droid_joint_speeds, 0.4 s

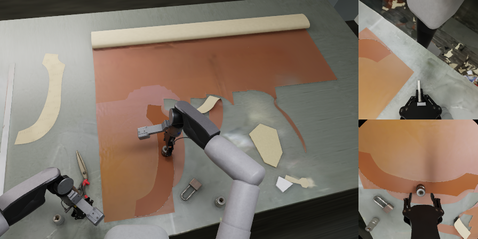R joints 108 21 -122 -65 43 29 70, 521 -106 74, 0 11 -99, 100 6 1, 65. L joints -121 71 136 -121 -18 0 -71, 257 214 20, -19 -22 -96, -76 65 0, 7. Camera -4 -6 1191, 51 -13 -85, -7 -99 10

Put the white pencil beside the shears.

[0.00, 0.00, 0.00, 0.00, 0.00, 0.00, 0.00, 0.07, 0.16, 0.05, -0.19, 0.00, 0.04, 0.01, -0.07, 1.00]
